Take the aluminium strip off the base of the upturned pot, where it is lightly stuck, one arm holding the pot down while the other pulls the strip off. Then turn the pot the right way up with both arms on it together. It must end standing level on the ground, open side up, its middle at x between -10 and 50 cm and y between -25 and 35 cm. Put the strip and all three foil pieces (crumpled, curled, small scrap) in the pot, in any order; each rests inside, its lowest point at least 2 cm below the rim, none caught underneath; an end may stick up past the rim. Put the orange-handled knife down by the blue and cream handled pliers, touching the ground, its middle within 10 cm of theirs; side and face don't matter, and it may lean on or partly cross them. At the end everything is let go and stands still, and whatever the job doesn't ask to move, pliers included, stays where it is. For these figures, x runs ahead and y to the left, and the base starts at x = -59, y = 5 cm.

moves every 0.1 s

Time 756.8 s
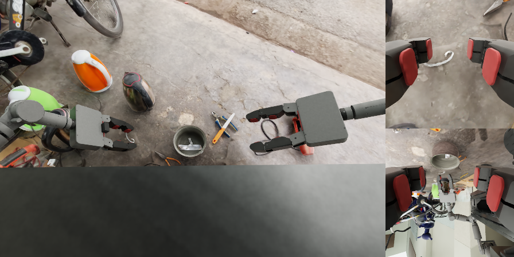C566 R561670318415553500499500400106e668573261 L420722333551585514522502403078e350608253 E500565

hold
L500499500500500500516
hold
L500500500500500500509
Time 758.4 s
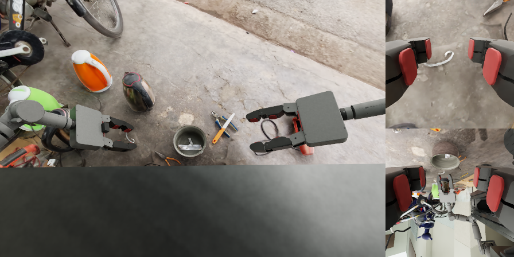C566 R561670318415553500499500400106e668573261 L420722333551585514522502403081e350608253 E500565

hold
L500500500500500500513
hold
hold
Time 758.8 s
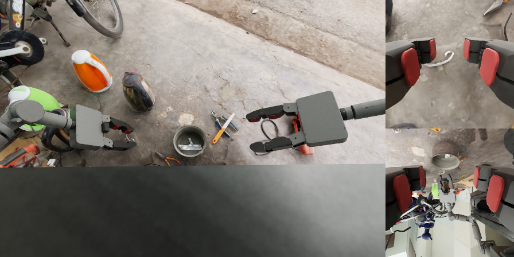C566 R561670318415553500499500400106e668573261 L420722333551585514522502403079e350608253 E500565

L500499500500500500513
hold
hold
L500500500500500500514
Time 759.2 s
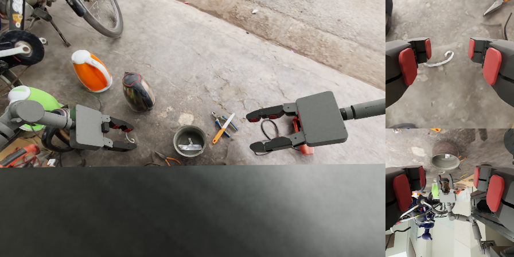C566 R561670318415553500499500400106e668573261 L420722333551585514522502403084e349608253 E500565

hold
L500481500500500500530
L500462500500500500528
L500455500500500500507
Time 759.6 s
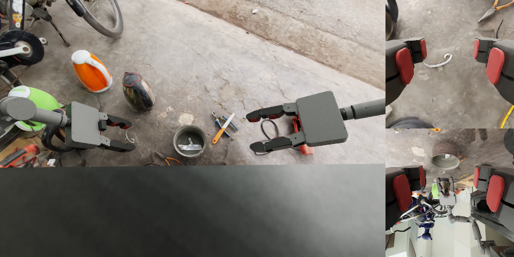C566 R561670318415553500499500400106e668573261 L420715332551585513522502403106e347606252 E500565

L499454500
L499454499
L499455500
L499474500
